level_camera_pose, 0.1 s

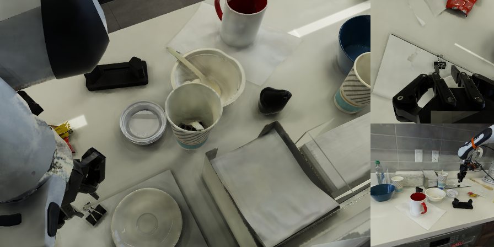R -160 475 102, 2 100 1, 60 -2 80, 28. Camera 543, 1 89 46, 100 -1 0
R460619275502600501560498580028

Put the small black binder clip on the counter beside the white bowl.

R461622274501600500560499580053
